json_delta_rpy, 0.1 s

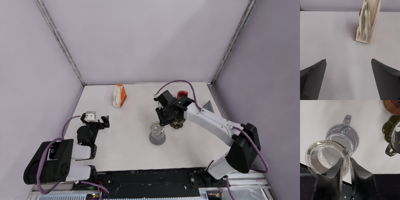R 258 -70 155, 34 29 -89, 43 -90 -13, 13. L 341 315 113, 100 -2 -4, -2 -100 3, 86. Camera -118 1 808, 65 0 -76, -2 -100 -1

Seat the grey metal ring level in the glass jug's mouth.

{"right": {"position": {"x": -1.6, "y": -1.7, "z": -2.0}, "rotation": {"roll": 0.0, "pitch": 0.2, "yaw": 0.0}, "grip": 0.00}}
